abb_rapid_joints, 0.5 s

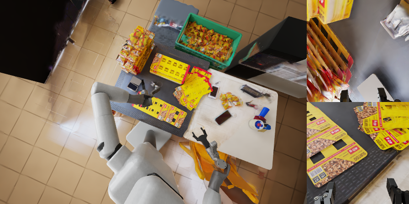R joints -2 53 -21 -86 31 -7 54, 379 -188 119, 32 86 -41, 94 -35 0, 72. L joints -63 60 111 -105 -94 51 77, 382 437 73, 45 64 -62, -42 -47 -78, 41. Camera 252 190 983, 7 6 -100, 68 -74 0
T_ROB_R: MoveAbsJ [-1.8,53.0,-21.1,-86.2,30.5,-7.4,53.6], vmax, fine, tool0;
T_ROB_R: g_MoveTo 72.4;
T_ROB_L: MoveAbsJ [-63.4,60.1,111.4,-104.5,-94.2,50.6,76.9], vmax, fine, tool0;
T_ROB_L: g_MoveTo 41.0;

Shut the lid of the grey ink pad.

T_ROB_L: MoveAbsJ [-83.5,40.4,147.1,-99.1,-113.3,21.8,79.6], vmax, fine, tool0;
T_ROB_L: g_MoveTo 41.7;
